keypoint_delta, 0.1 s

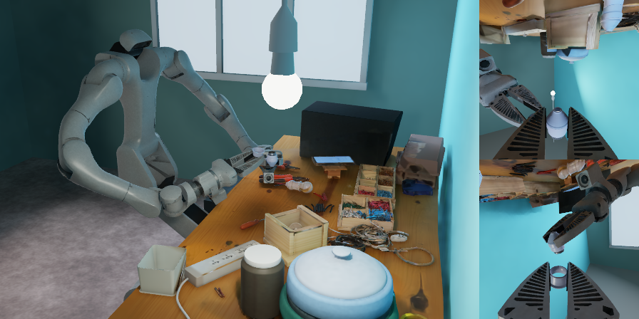R 59 585 1631, 80 -26 53, -59 -23 78, 32. L 114 621 1670, 2 -27 -96, 100 0 2, 40. Camera 828, 0 34 94, 100 0 0

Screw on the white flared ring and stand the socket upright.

R525483504486492522487515515 L500500500485500500514500500
